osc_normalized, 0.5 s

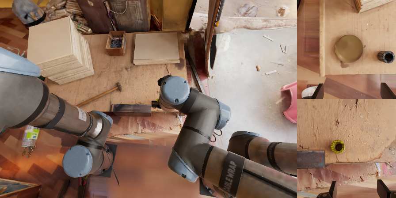R 290 -23 275, 17 2 -98, 11 -99 0, 65. L 238 740 274, 17 2 -99, 11 -99 0, 88. Camera 81 -2 886, 36 11 -92, 14 -99 -7

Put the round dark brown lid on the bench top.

[0.000, 0.000, 0.000, 0.000, 0.000, 0.000, -0.50, -0.003, 0.002, -0.003, 0.000, 0.000, 0.000, -1.00]
